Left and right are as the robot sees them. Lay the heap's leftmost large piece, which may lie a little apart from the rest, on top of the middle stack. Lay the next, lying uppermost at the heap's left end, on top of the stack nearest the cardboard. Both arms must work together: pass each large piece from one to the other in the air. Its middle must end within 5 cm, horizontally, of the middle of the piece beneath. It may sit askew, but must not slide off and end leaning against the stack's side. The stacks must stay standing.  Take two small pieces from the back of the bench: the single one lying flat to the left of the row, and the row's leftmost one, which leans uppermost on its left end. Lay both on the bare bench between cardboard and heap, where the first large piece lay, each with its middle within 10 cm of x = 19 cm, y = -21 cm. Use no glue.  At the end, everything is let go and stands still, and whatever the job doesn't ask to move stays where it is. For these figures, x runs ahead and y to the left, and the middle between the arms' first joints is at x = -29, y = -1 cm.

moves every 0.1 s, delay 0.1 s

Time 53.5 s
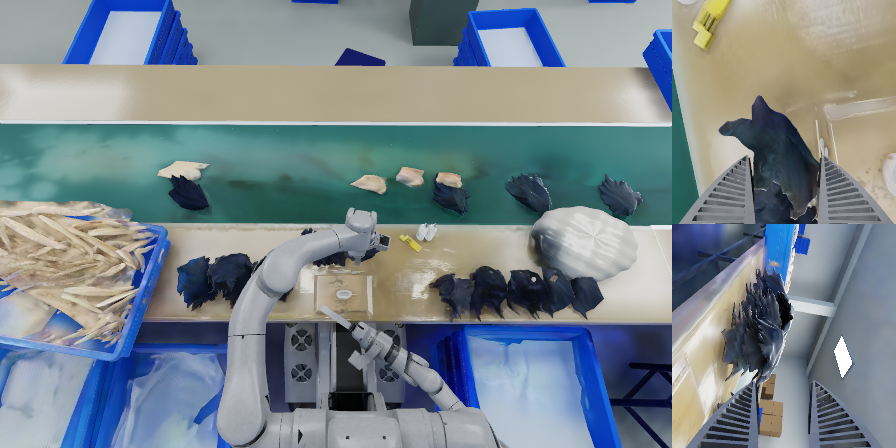C564 R489815326418495557494402483054e594786207 L523830377504600509479510403071e469701318

L536506489
L536506489501502499500
L536507488501503499500e521514494
L532509490
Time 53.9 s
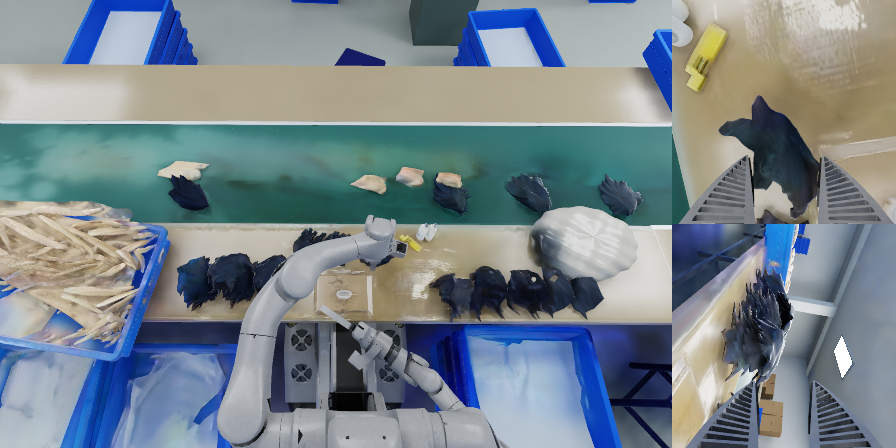C564 R489815326418495557494402483055e594786207 L537831373505599510477511403071e479705315

L526512490
L519510493
L514511495
L510512497
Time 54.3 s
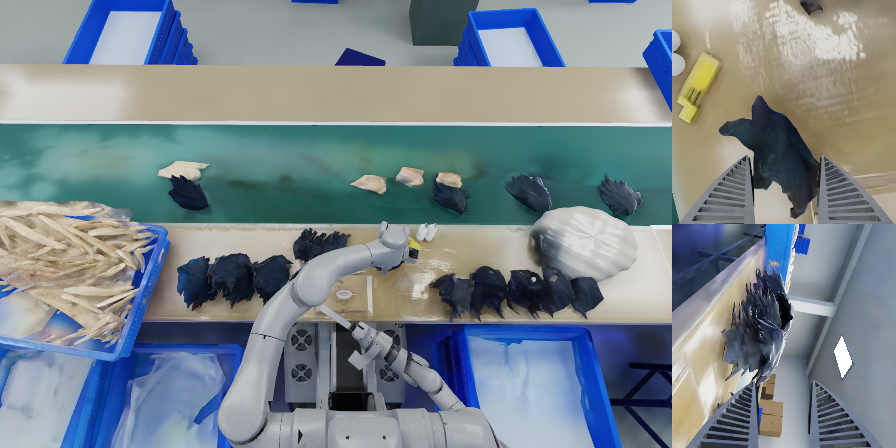C564 R489815326418495557494402483055e594786207 L546835370505599510476511404071e486710312

L509512497
L507508497e502512499
L505507498e499511501
L501510497
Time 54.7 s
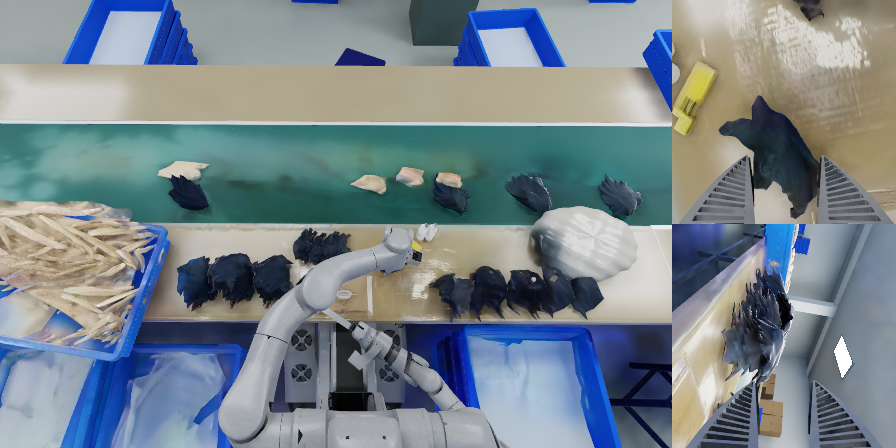C564 R489815326418495557494402483055e594786207 L549838369505599511475512404071e489714311

L501509499
L502506500
L503506500
L503505500
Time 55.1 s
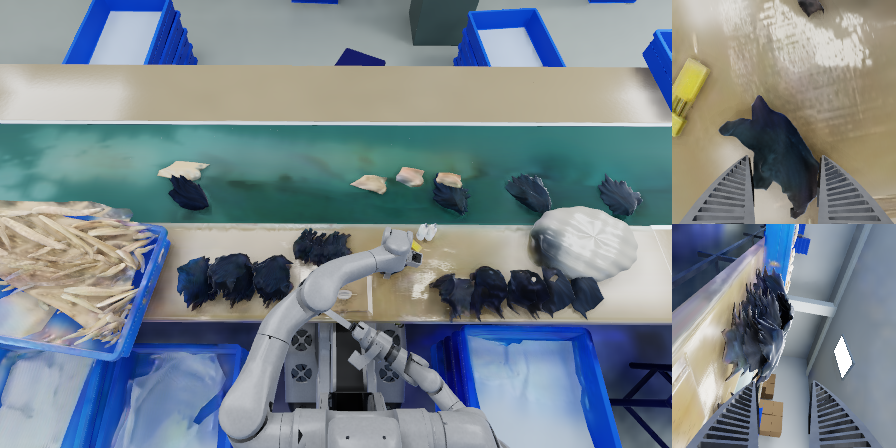C564 R489815326418495557494402483055e594786207 L549841368505599510476511403071e490716311

L502505499
L502504500
L502503501501501500522
L502501501501501500522e497505501
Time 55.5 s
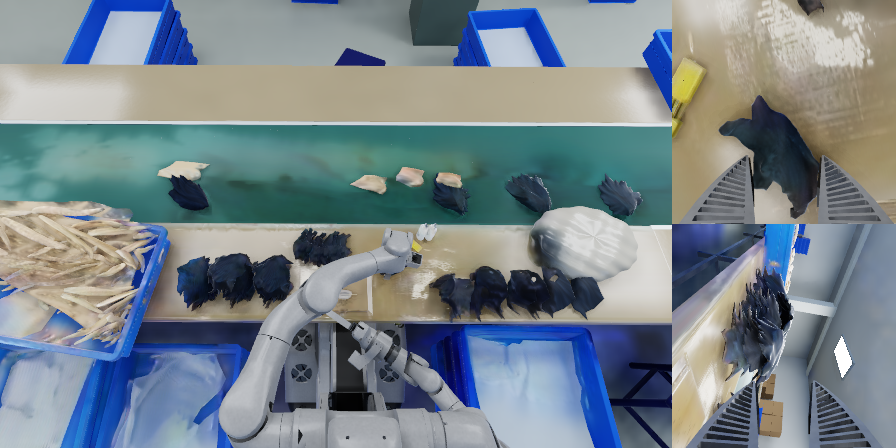C564 R489815326418495557494402483055e594786207 L550842368505599510476511403074e490717310

L501501501501501500514
L499503498
hold
hold
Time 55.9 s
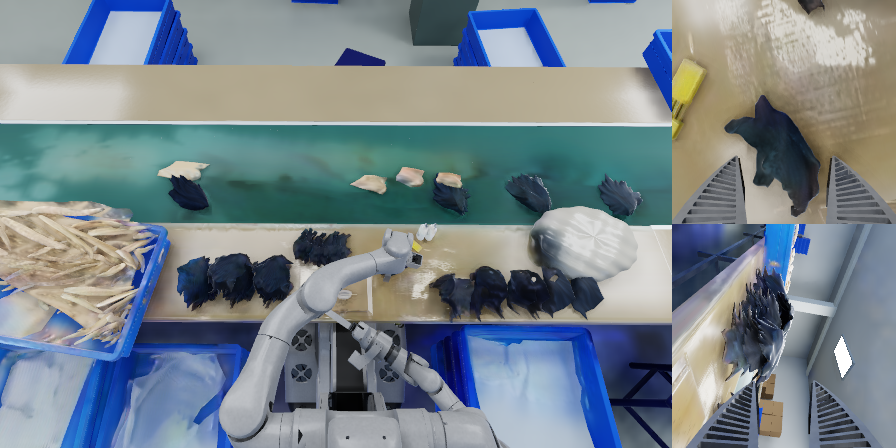C564 R489815326418495557494402483055e594786207 L550842368505599511475512404091e489718311

hold
hold
hold
hold
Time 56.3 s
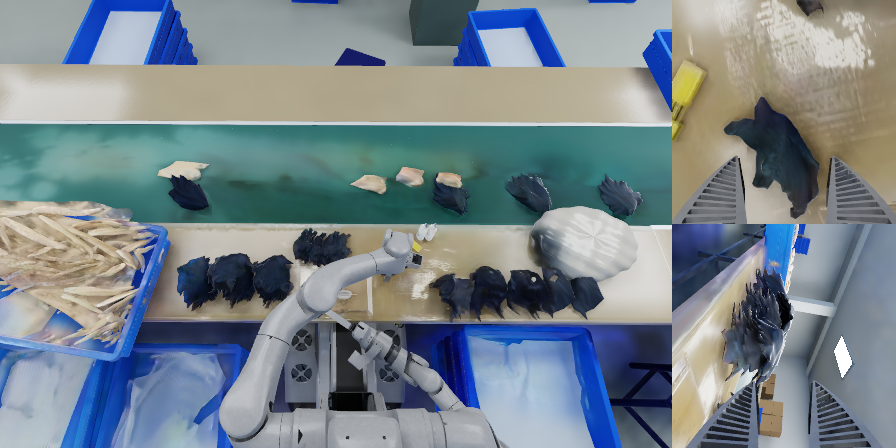C564 R489815326418495557494402483055e594786207 L550842368505599511475512404091e489718311

hold
L500493500
L499486500
L495474503
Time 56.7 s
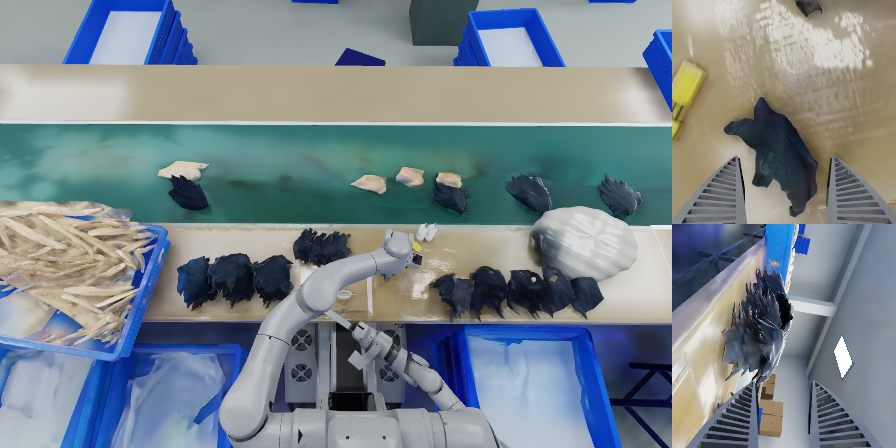C564 R489815326418495557494402483055e594786207 L550841368505599511475512404091e488717311

L491466503
L483468509
L477474512
L472480513500499500495
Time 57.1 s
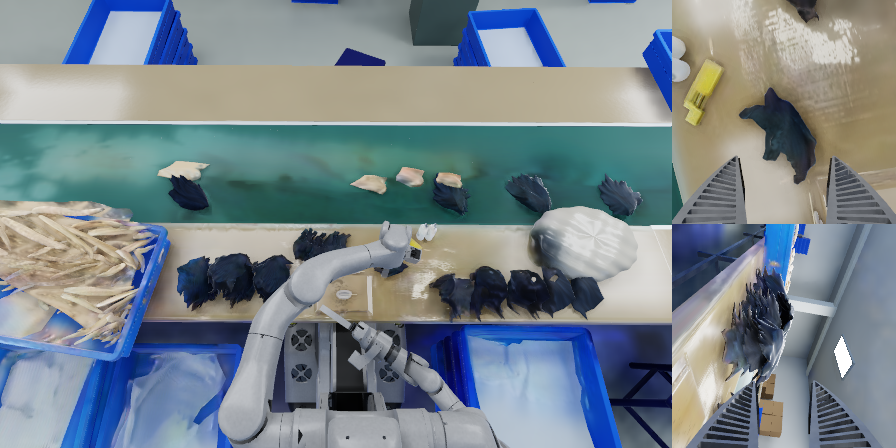C564 R489815326418495557494402483055e594786207 L545830370505599511475512404091e482710314

L471482513499498500495e471490509
L472487511498494498494e471495508
L472493509497489497500
L472496506496485496500
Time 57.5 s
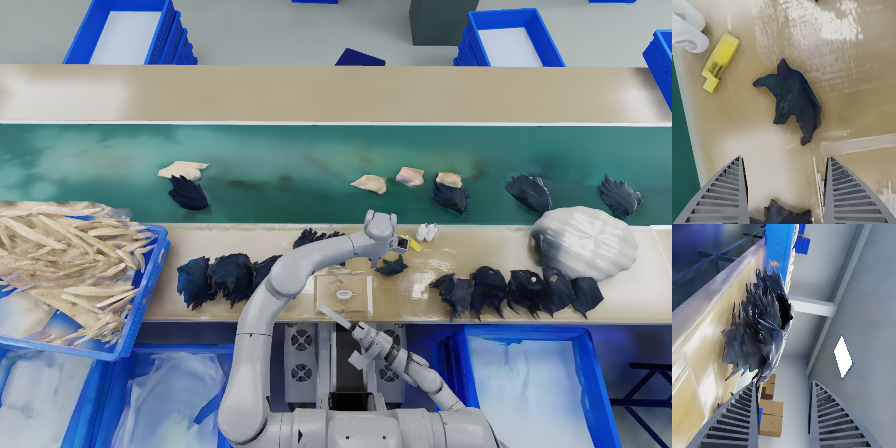C564 R489815326418495557494402483055e594786207 L535824374506599509480510403084e471706318

L474497505496482495500
L473501503495481495500
L473502503495480495500
L473502503495480495500
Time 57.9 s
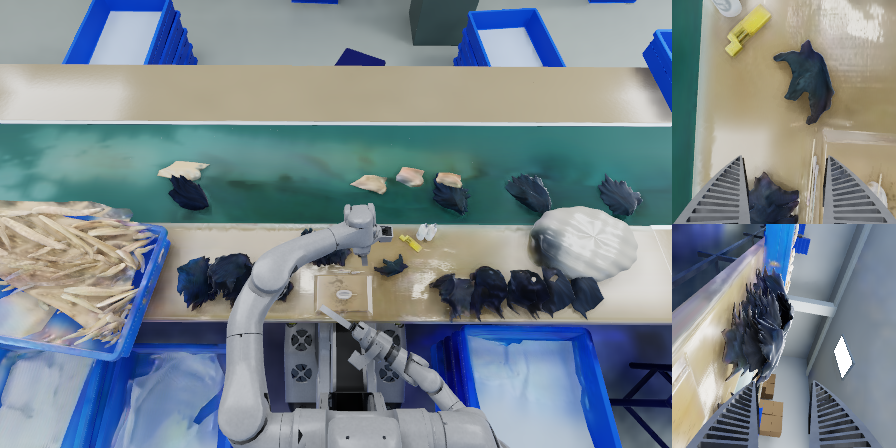C564 R489815326418495557494402483055e594786207 L525822377511599506506505400083e460707320

L472502502495481495500
L472502501495481495500
L472502501494481495500
L472503501494481495500
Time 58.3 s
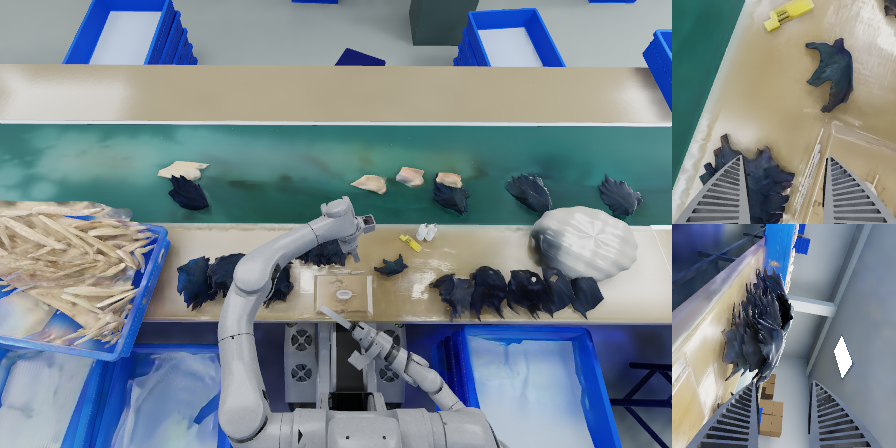C564 R489815326418495557494402483055e594786207 L515822379518598504532498405083e449710321

L473503502495480495500
L472504501495480495500e475505496
L472505499494481495500e477498495
L470499508496481495500
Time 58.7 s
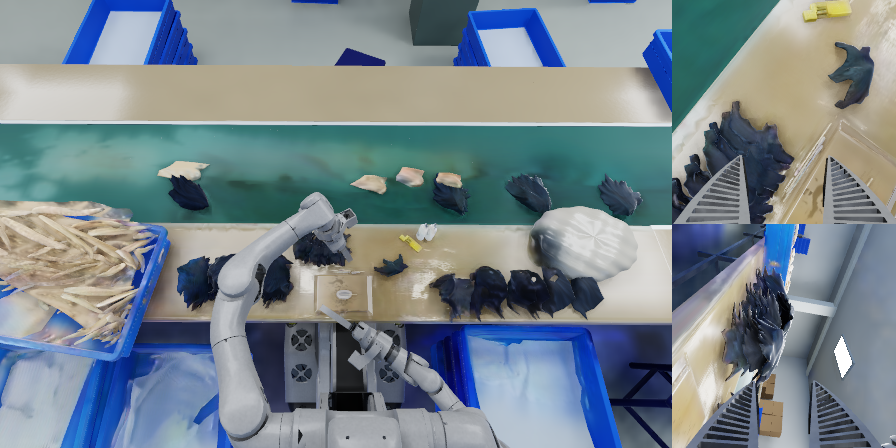C564 R489815326418495557494402483055e594786207 L505823379525597502556487418083e439714319

L472497508496481495500
L471501504495480495500
L471500505495480495500
L471500505495481495500
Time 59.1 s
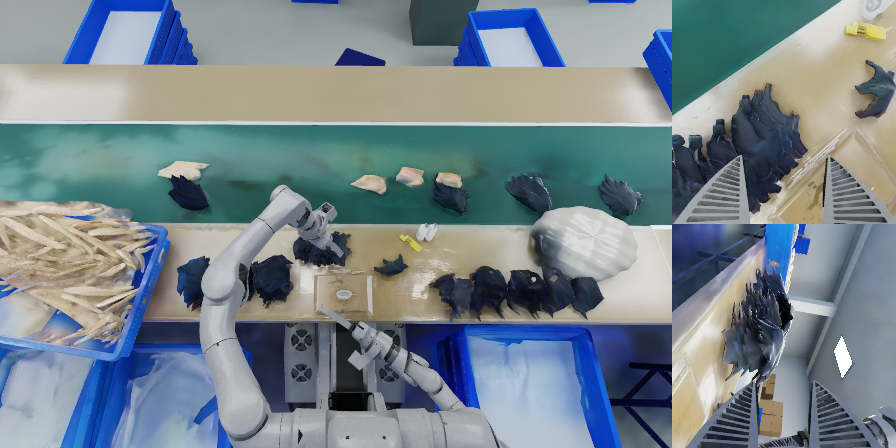C564 R489815326418495557494402483055e594786207 L495822381532595503575477437083e430714317

L472501505495481495500
L472501504495480495500
L471502503495480495500e479499490
L471503504495481495500e480495489
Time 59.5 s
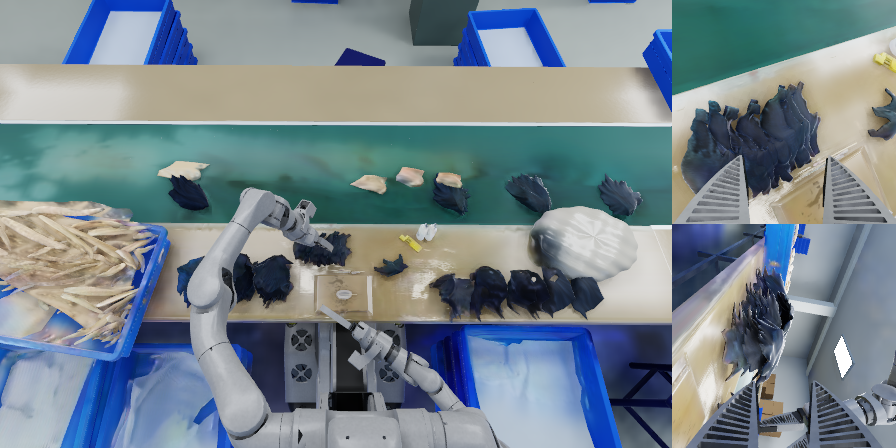C564 R489815326418495557494402483055e594786207 L486822382538593505586467462083e421716313

L470495514498480496500
L472496511497480495500
L472500507496480495500
L473504507497484496500
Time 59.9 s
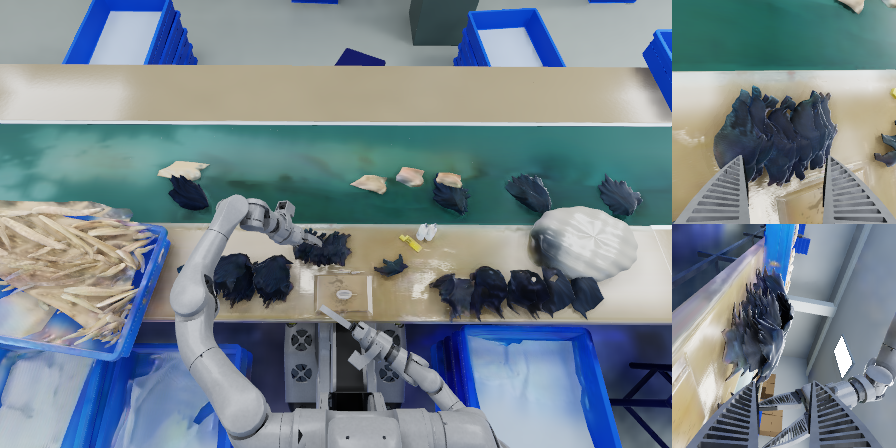C564 R489815326418495557494402483055e594786207 L475821385542590510590459488083e413716309

L476506508498489498500
L482505506498492498500e499496499
L487504506499495499500e502494502
L490498511
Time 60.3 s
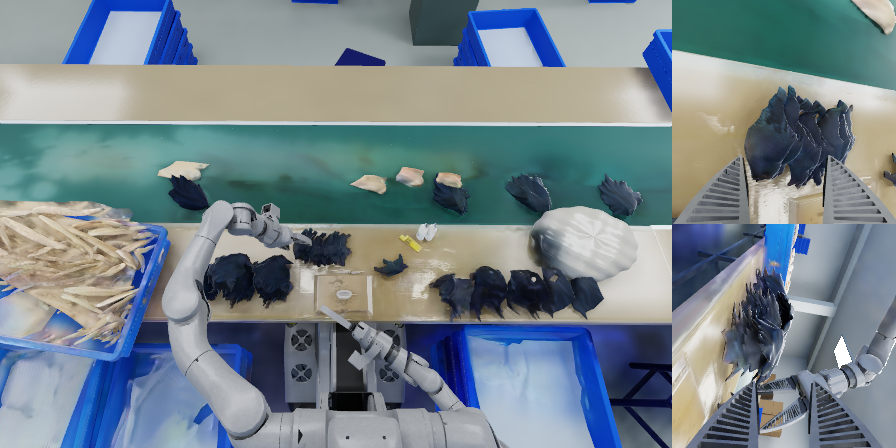C564 R489815326418495557494402483055e594786207 L467824386543589512590457502083e410717307

L491500509
L493502504
L495501503
L496501503
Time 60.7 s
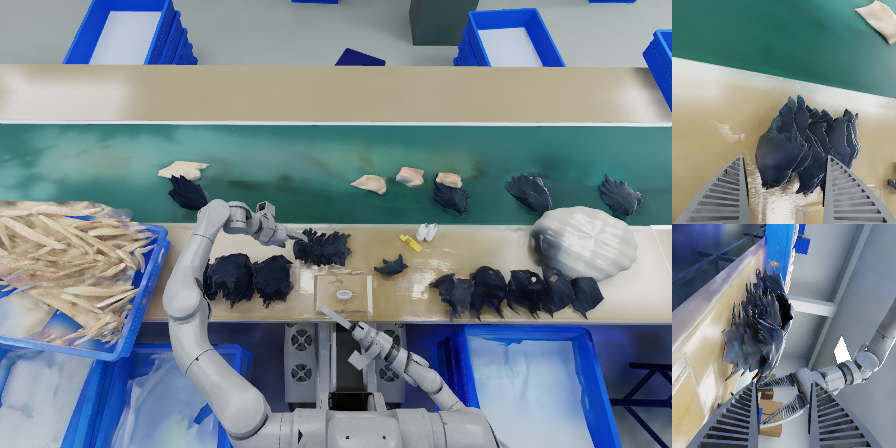C564 R489815326418495557494402483055e594786207 L463824388543589514590456503083e411716308

L496501503
L498501502e505493504
L498501502e506492504
L499494510
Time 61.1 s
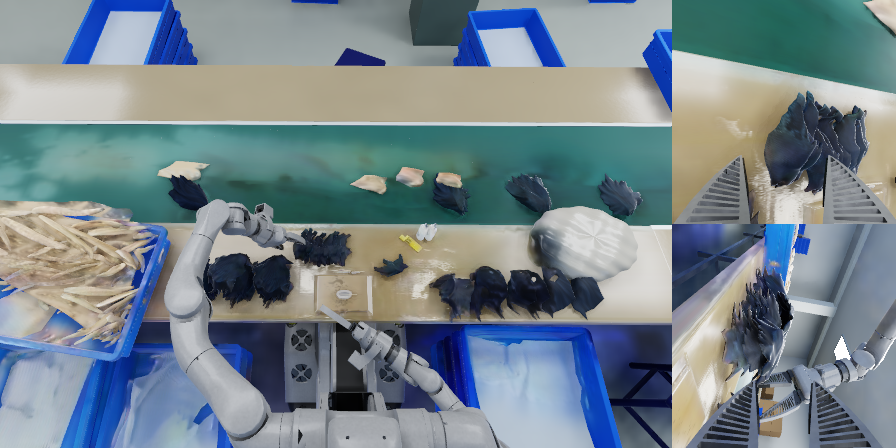C564 R489815326418495557494402483055e594786207 L461827387543590512590457503083e412715309

L499495508
L499499503
L500499502
L500499502
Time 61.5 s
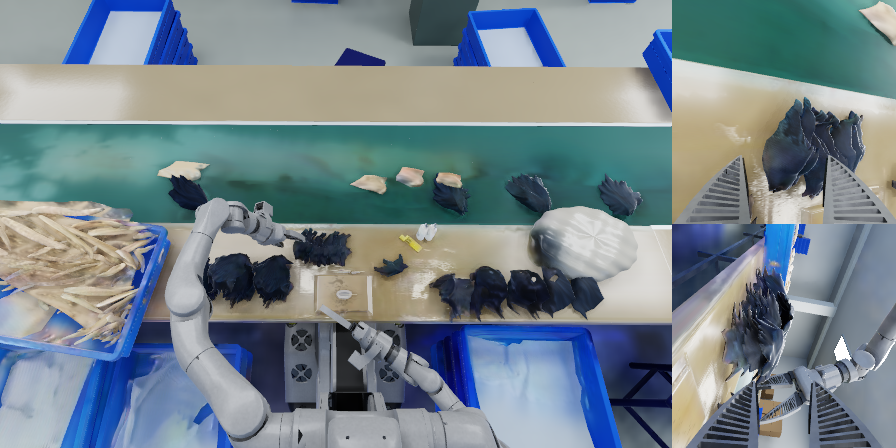C564 R489815326418495557494402483055e594786207 L461825389543589514590456503083e413714309

L500499502
L500499502
L500499502
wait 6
L502504501
L504509501
L507518501
L509523501
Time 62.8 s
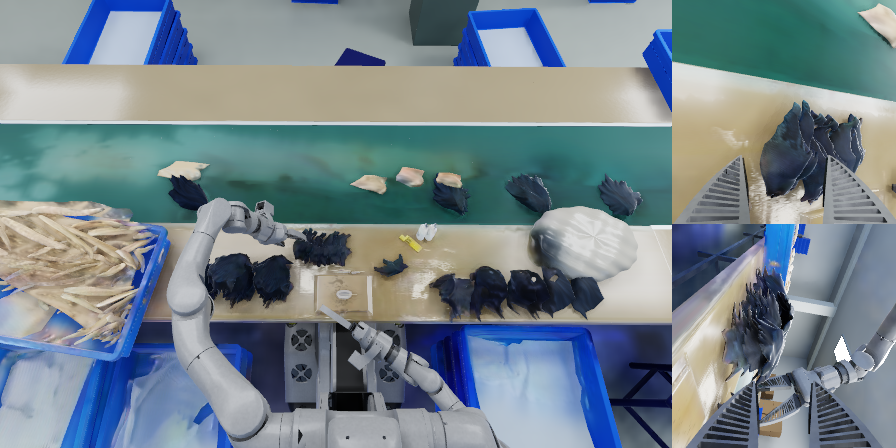C564 R489815326418495557494402483055e594786207 L463827390543589515590456503083e414715310

L510523500
L509521500
L507517500
L505514500
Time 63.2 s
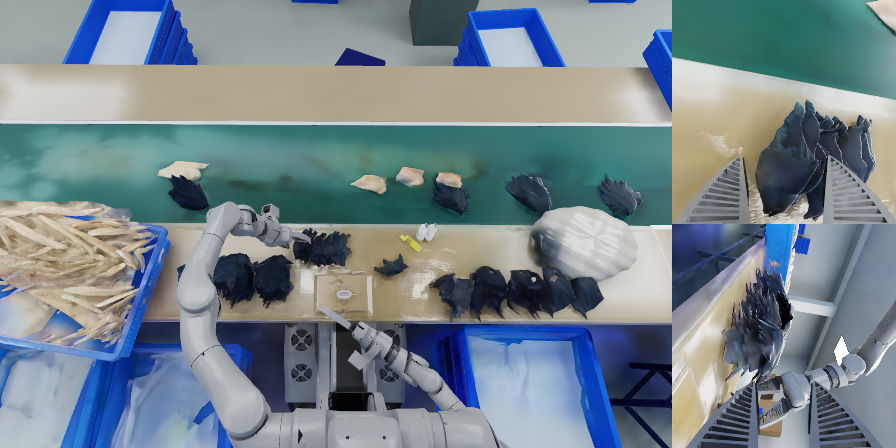C564 R489815326418495557494402483055e594786207 L466835391543589514590456503083e418718312

L502509499
L501505498
L500503499500500500495e504497502
L500502498500500500495e504497502
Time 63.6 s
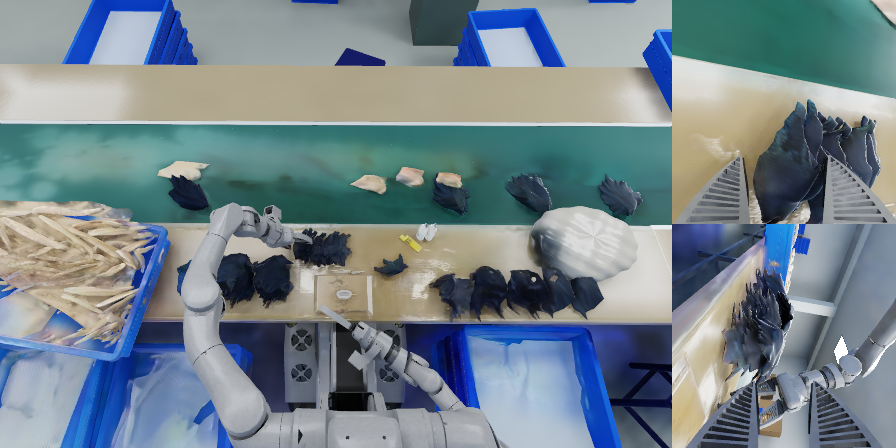C564 R489815326418495557494402483055e594786207 L467837391543589514590456504082e420720313

L499498502501500500492
L499499501500500500492
L499503497499501500492
L501501497499501500492
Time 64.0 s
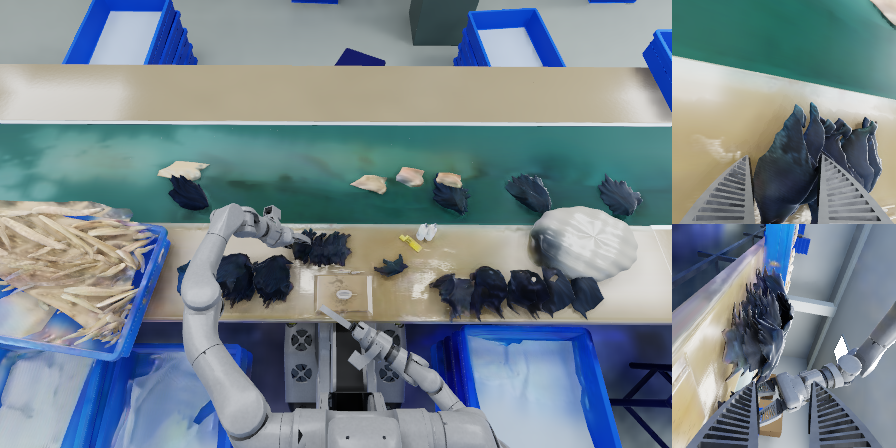C564 R489815326418495557494402483055e594786207 L467837392543589515590456503070e420719313

L499501498500500501492
L499501498500500500495
L498501499500500500495
L499497500499500500506
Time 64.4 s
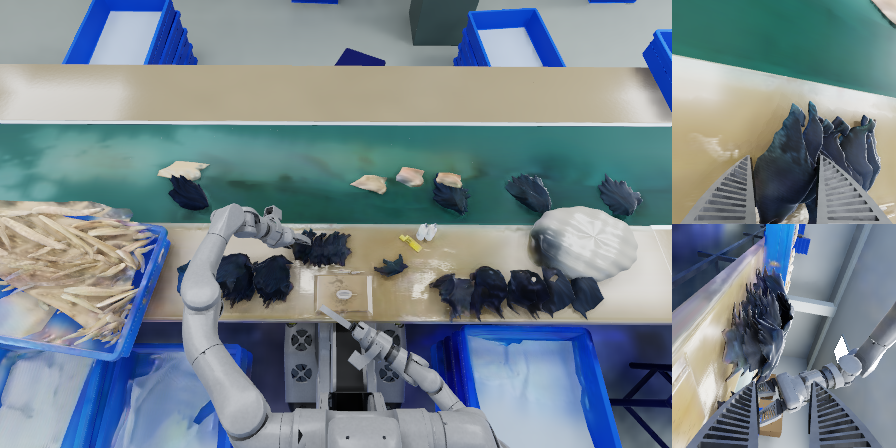C564 R489815326418495557494402483055e594786207 L468837391544589515590456503068e420718313

L499492499
L499481500
L501471501
L501468502
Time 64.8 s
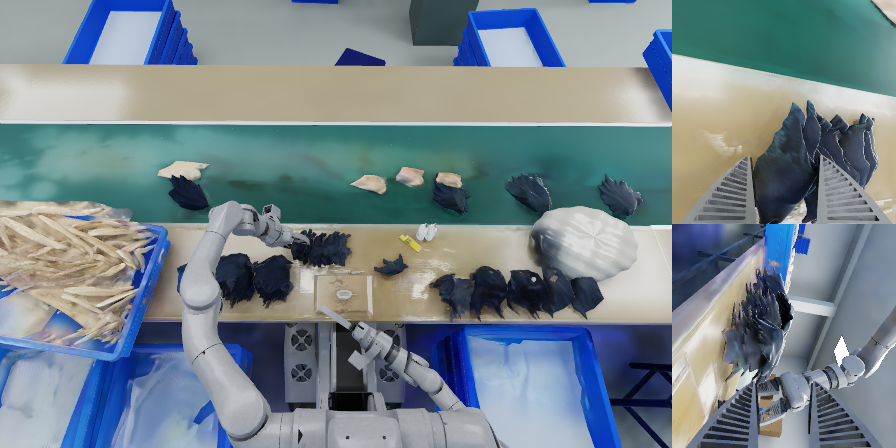C564 R489815326418495557494402483055e594786207 L466833391542590513590457504068e420716313

L501469502
L501477501
L502484501
L502492501
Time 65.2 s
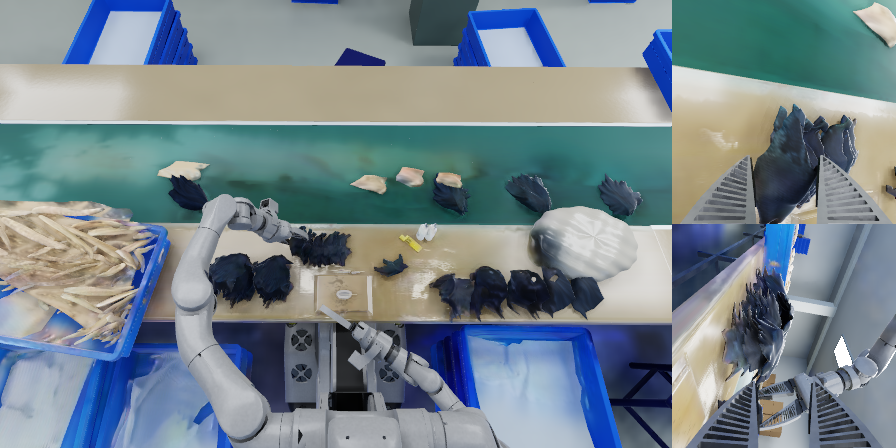C564 R489815326418495557494402483055e594786207 L466824391542590513590457504068e417712312

L503495501
L503497501
L503497501
L503497501
L503497501
L503497501
L502498500
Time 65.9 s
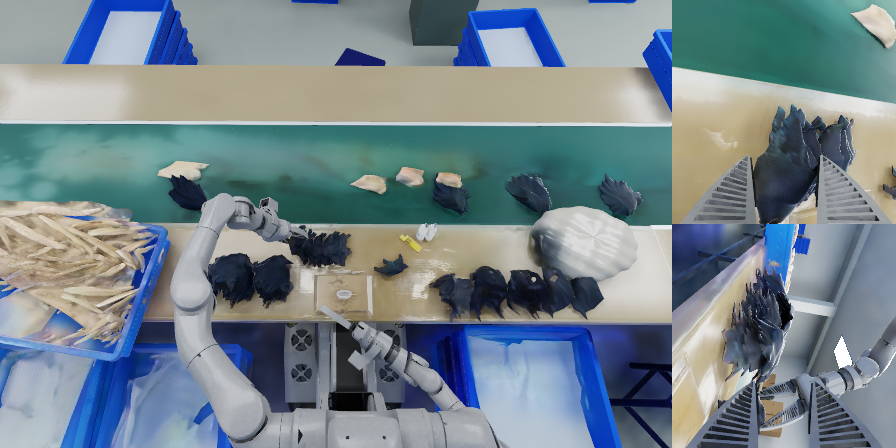C564 R489815326418495557494402483055e594786207 L466823391543589514590456503068e417711311

hold
hold
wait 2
L505498500
L510497498
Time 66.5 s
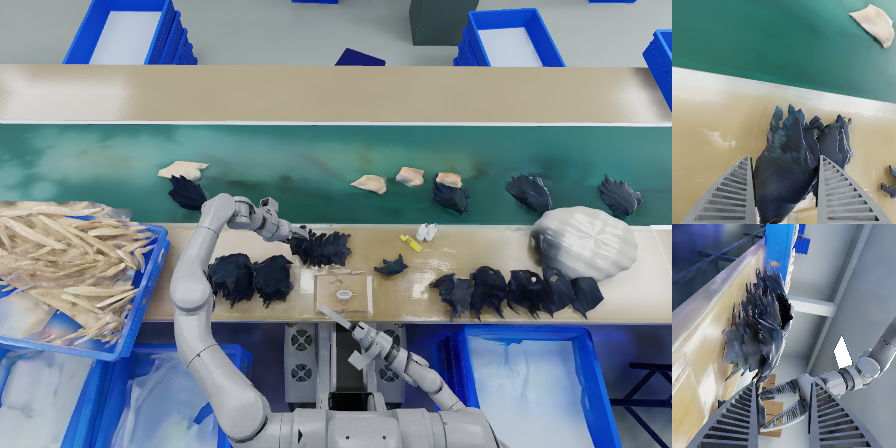C564 R489815326418495557494402483055e594786207 L467823391543589513590456503068e417711311

L519496495
L526494493
L529495491
L529496490501502501500
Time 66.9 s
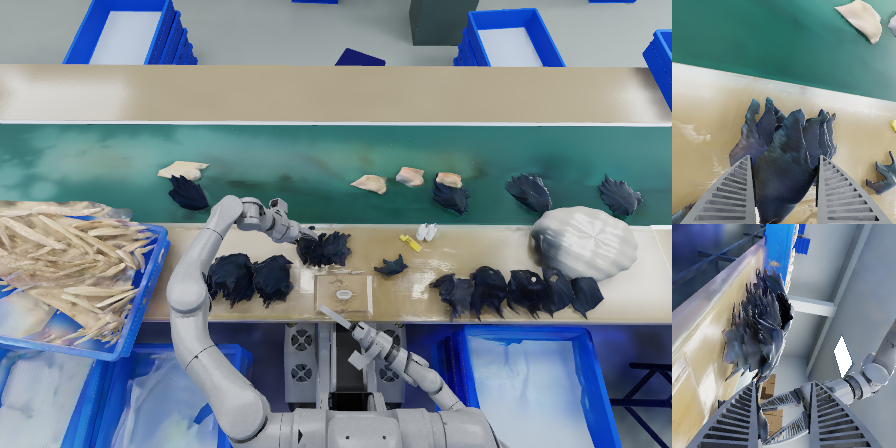C564 R489815326418495557494402483055e594786207 L476820388544589513589455503068e415710310

L530500487502505502500
L530503486502507502500
L531505484502509502500
L530507484503510503500
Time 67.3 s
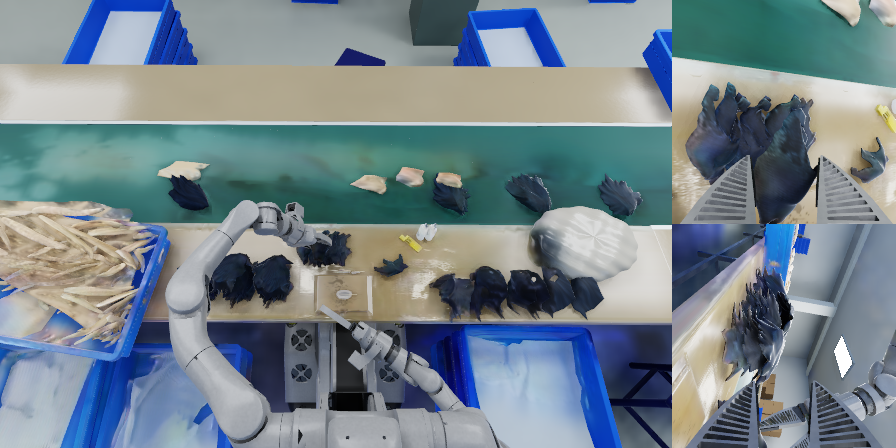C564 R489815326418495557494402483055e594786207 L489819383544589512590457496068e415710310

L530508484503510504500
L531508484502510504500e510510506
L531508483502510503500e511512507
L530513478501511503500
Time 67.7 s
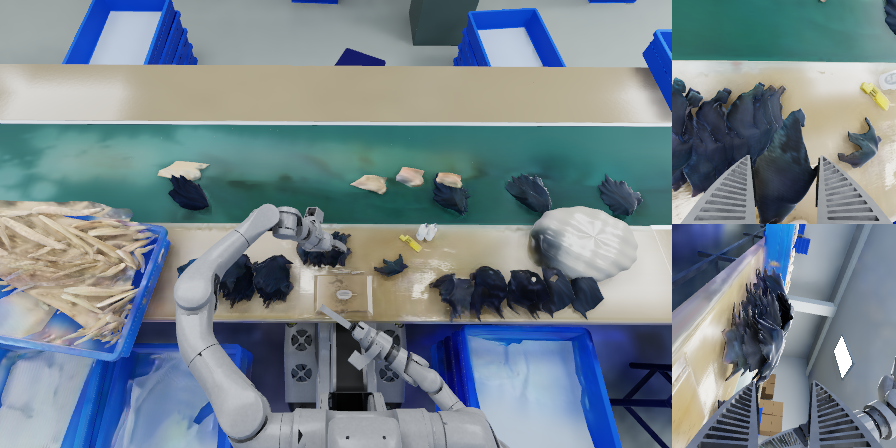C564 R489815326418495557494402483055e594786207 L502820377542590511590461481068e418711312

L530511480502511504500
L531509481503511503500
L532509482503510503500
L532509483502510503500
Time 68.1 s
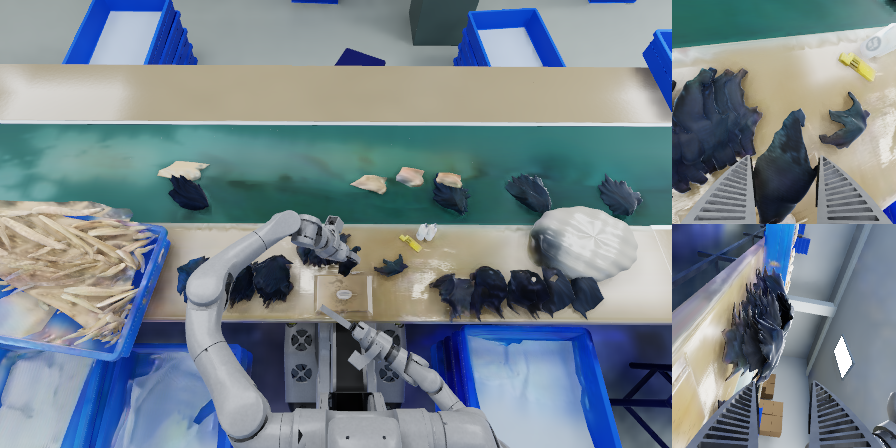C564 R489815326418495557494402483055e594786207 L514823369540591507588465467068e424713315

L531509483502510503500
L531509483502510503500e522511508
L530509482503511504500e523511507
L530511480502511504500
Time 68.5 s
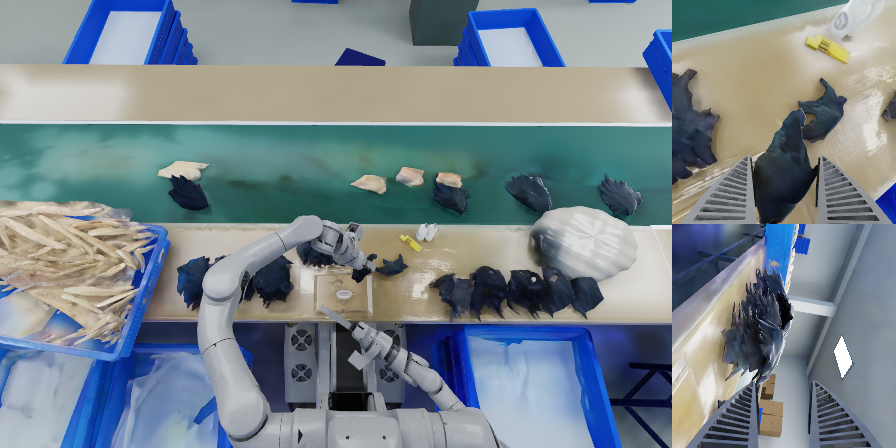C564 R489815326418495557494402483055e594786207 L528825363538593506583469454068e433715318

L531509481502511503500
L531508482502511503500
L531508481502510503500
L531508482503510503500
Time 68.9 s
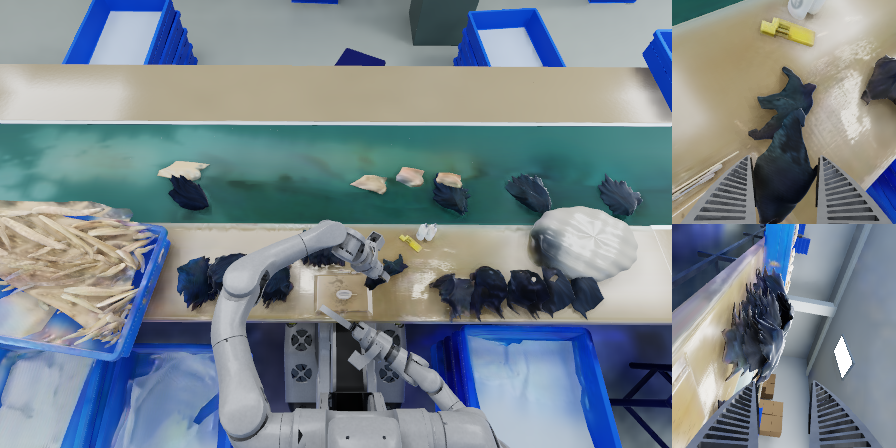C564 R489815326418495557494402483055e594786207 L540828356535594503577473442068e444717320

L530509484503510503500
L530509483502509503500
L528512484501506503500e530511499
L526514486501504502500e526514498
